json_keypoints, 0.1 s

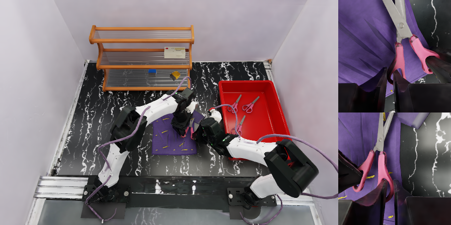R 275 -80 37, 66 32 -68, -3 -90 -45, 10. L 287 -15 32, -4 -27 -96, -46 -85 26, 9. Camera -142 32 947, 51 2 -86, 2 -100 -1
{"right": {"points": [196.6, -118.0, 118.4, 275.7, -66.0, 43.3, 275.0, -93.1, 29.8]}, "left": {"points": [292.0, 17.3, 147.9, 280.6, -27.5, 36.2, 294.1, -2.7, 28.7]}}

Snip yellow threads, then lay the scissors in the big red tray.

{"right": {"points": [193.3, -97.0, 122.2, 278.6, -58.9, 46.1, 276.2, -76.7, 37.2]}, "left": {"points": [278.2, 10.9, 155.6, 279.8, -25.6, 40.9, 286.9, -7.3, 36.9]}}
